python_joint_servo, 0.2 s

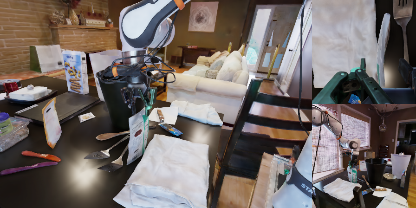R joints -11 11 19 -119 1 119 85, 521 89 195, -20 7 -98, 96 23 -17, 56. Camera 157 500 479, 53 -74 -41, -80 -60 4
arm.servo_j([-0.190, 0.197, 0.330, -2.072, 0.023, 2.085, 1.485])
arm.gripper.move(0.056)

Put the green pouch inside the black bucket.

arm.servo_j([-0.184, 0.197, 0.333, -2.121, 0.016, 2.158, 1.489])
